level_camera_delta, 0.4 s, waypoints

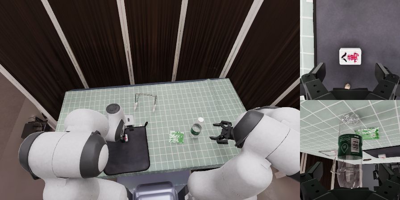R 365 955 432, -79 50 36, -42 -1 -91, 85. L -190 1021 441, 0 100 1, 18 1 -98, 76. Camera 1101, -1 82 57, 100 2 0

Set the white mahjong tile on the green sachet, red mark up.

R500500500500500500499 L504536501498500501501
